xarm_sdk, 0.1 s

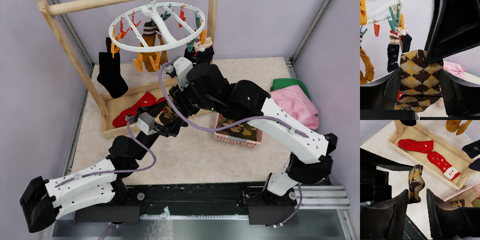R 225 39 379, 55 62 -56, 75 -66 1, 36. L 224 64 341, 69 -61 39, -66 -75 0, 72. Camera -158 16 955, 48 4 -88, 0 -100 -4
right.set_servo_cartesian([225.4, 39.3, 378.8, 178.7, -56.0, 49.9])
right.set_gripper_position(353)
left.set_servo_cartesian([224.0, 63.8, 341.0, -0.5, -67.0, 139.3])
left.set_gripper_position(708)

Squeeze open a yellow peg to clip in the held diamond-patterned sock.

right.set_servo_cartesian([230.1, 47.1, 372.8, 178.7, -56.5, 50.2])
right.set_gripper_position(343)
left.set_servo_cartesian([224.0, 63.8, 341.0, -0.3, -67.1, 139.1])
left.set_gripper_position(610)
